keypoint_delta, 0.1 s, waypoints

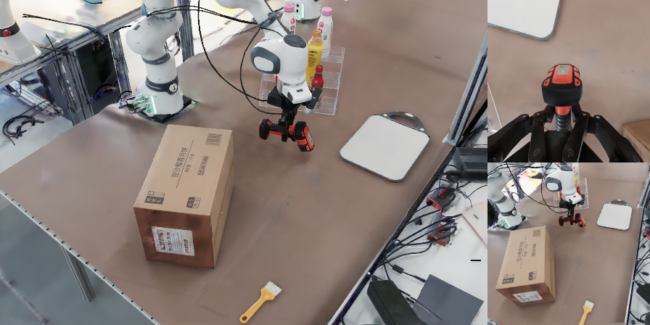R 150 1033 1247, 1 100 0, -38 0 -93, 33. Camera 1127, 0 68 73, 100 0 0

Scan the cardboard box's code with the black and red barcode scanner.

R504524506485501471509500532
